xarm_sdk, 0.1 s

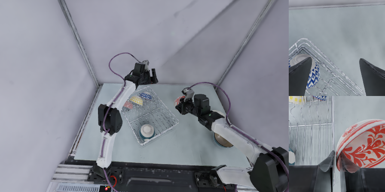R 374 -122 196, 74 49 -46, 51 -86 -10, 6. L 561 49 244, 73 -48 -49, -28 -86 43, 81. Camera -83 70 830, 65 3 -76, 4 -100 -1
right.set_servo_cartesian([374.3, -121.5, 195.7, -168.0, -62.1, 20.0])
right.set_gripper_position(58)
left.set_servo_cartesian([561.1, 48.7, 244.2, 139.1, -49.5, 15.5])
left.set_gripper_position(819)

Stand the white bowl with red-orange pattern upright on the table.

right.set_servo_cartesian([373.1, -185.7, 168.7, -183.1, -45.2, 20.0])
right.set_gripper_position(0)
left.set_servo_cartesian([553.4, 83.3, 199.2, 177.1, -48.8, -13.7])
left.set_gripper_position(827)
